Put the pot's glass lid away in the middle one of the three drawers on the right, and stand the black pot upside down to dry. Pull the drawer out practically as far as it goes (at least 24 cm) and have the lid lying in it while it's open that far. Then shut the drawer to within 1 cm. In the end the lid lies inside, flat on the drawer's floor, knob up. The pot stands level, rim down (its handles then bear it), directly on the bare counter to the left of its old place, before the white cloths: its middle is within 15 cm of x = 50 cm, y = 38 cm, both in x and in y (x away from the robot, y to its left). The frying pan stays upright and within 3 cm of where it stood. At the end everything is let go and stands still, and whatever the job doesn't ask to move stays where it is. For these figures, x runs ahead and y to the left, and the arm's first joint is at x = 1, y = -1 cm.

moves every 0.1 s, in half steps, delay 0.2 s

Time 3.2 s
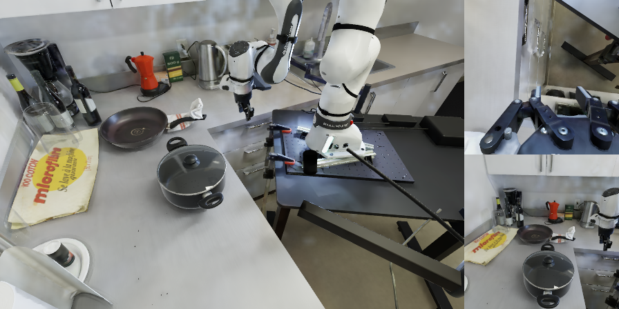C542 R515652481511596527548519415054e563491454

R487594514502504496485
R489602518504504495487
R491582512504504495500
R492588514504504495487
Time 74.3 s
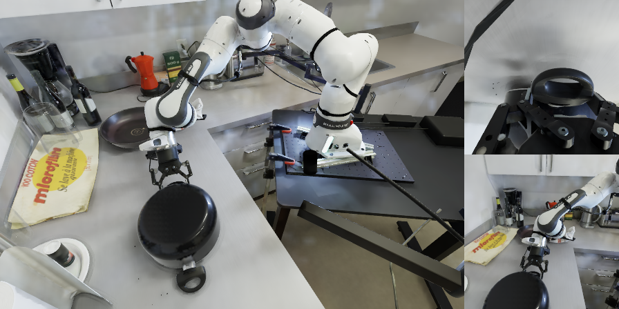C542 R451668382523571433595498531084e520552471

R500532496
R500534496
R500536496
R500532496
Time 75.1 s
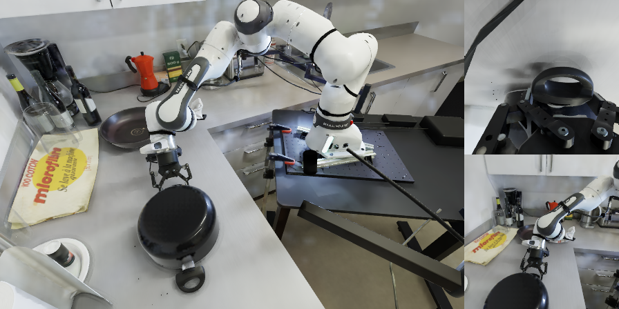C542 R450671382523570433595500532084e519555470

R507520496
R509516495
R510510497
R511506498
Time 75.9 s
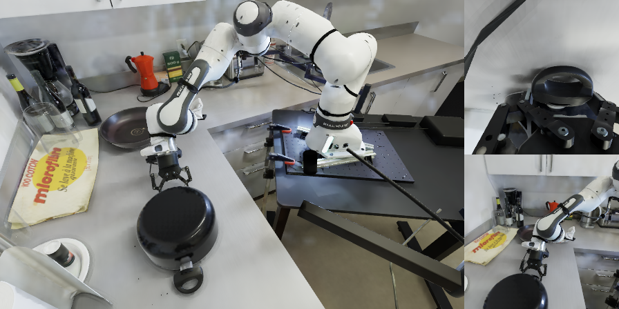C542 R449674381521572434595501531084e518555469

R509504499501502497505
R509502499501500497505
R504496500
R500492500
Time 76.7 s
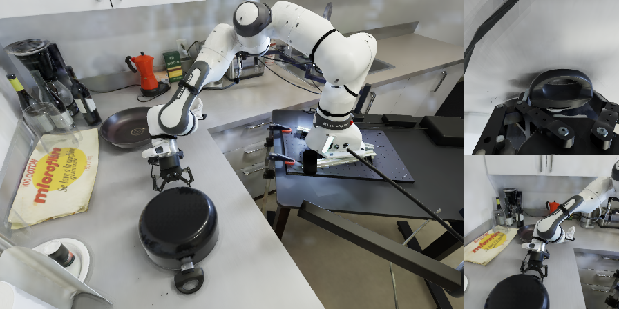C542 R451675381522572434595499530089e518555469

R499492503
R499494503
R500494504
R498478520
R492464535
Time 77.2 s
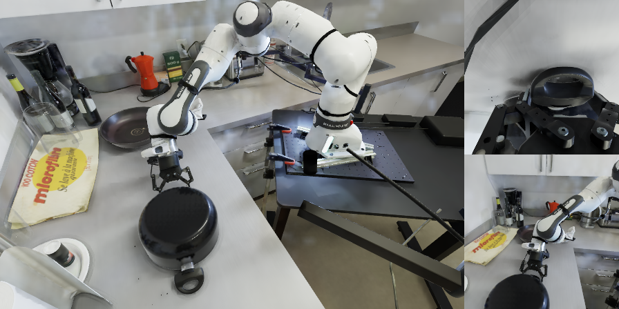C542 R450675381521572434595499530089e518555469

R490444547
R493430555
R497404548
R506386538
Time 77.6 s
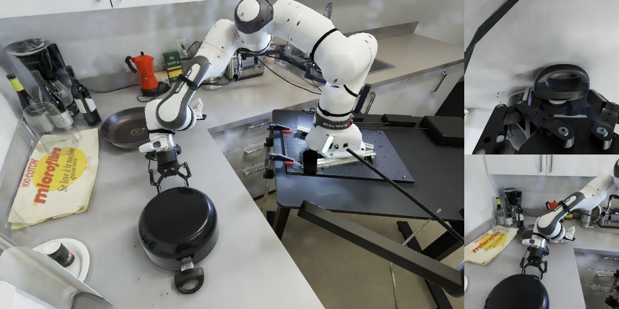C542 R447669386520573434596500530089e520551471

R511370526
R515362522
R517360518
R518360520
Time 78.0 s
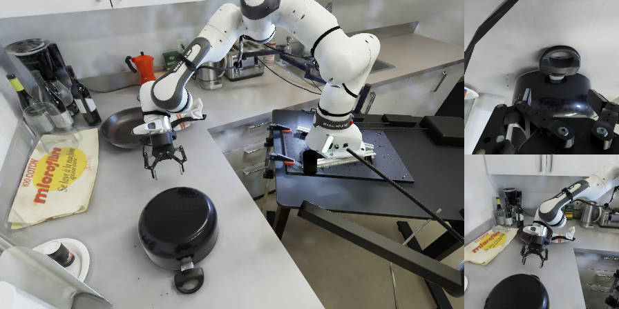C542 R445652390520572433595502531089e524542474

R519402517
R518446515
R517480509
R514496504499504494500
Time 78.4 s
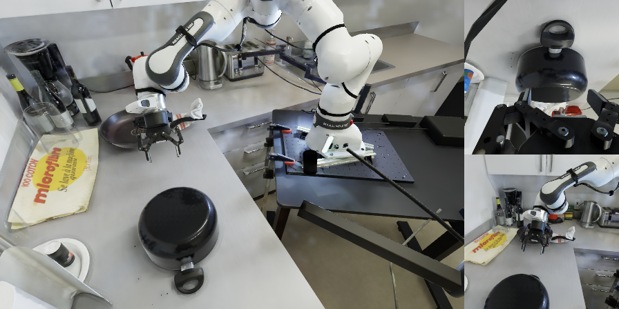C542 R445635392520573434595502532089e529532475

R511498503497504495500
R507498505498504497500
R503496505
R502496503
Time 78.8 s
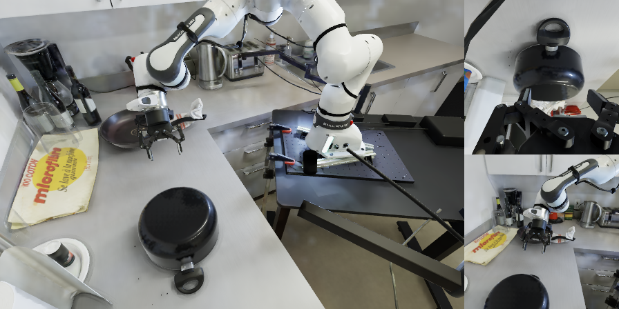C542 R447635392521572434595501531089e530530475

R500496500
R501496497
R501496497
hold
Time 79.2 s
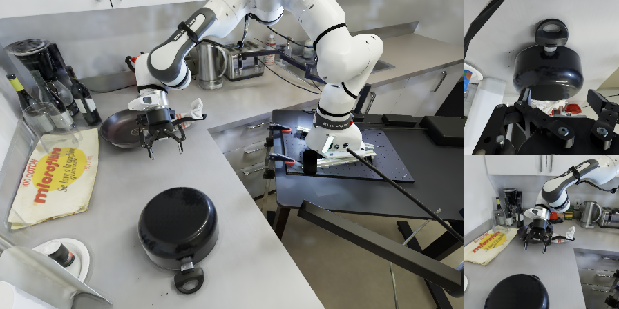C542 R447634393521572434595500530089e530530476

hold
hold
hold
hold
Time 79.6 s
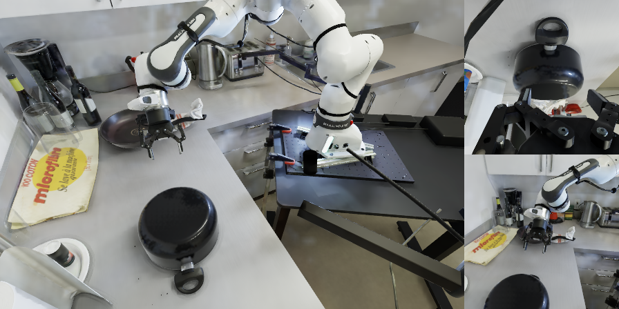C542 R447634393521572434595500530089e530530475

hold
hold
hold
hold
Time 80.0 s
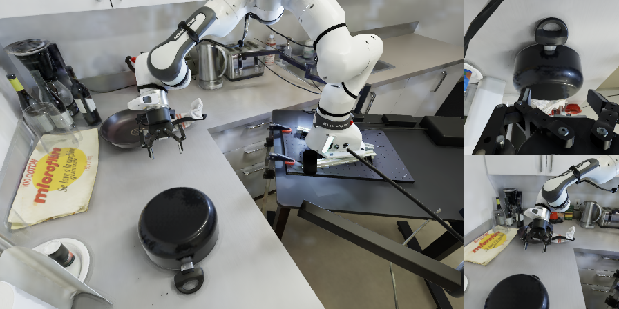C542 R447634393521572434595500530089e531530475

hold
hold
hold
hold
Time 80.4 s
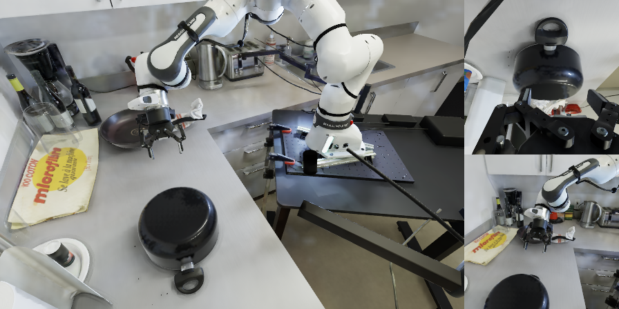C542 R447634393521572434595500530089e531530475

hold
hold
hold
hold
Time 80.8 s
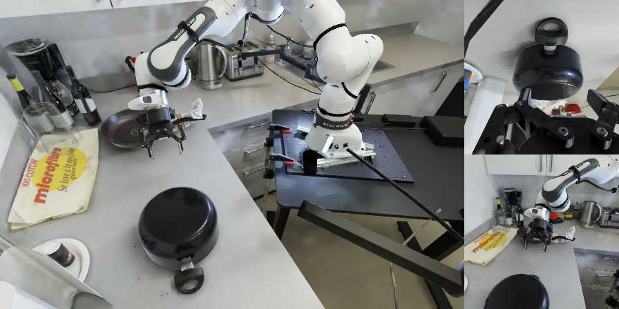C542 R447634393521572434595500530089e531530475

done
